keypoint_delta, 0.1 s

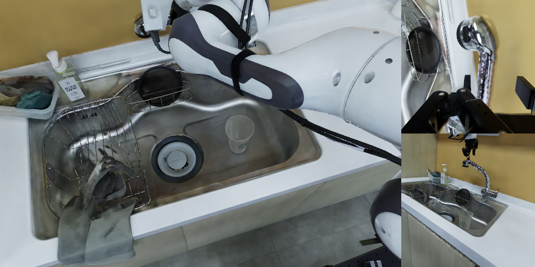R -76 520 614, -35 76 54, -8 -60 79, 58. Camera 816, 0 89 46, 100 0 0

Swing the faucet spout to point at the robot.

R496510506501503497500498504
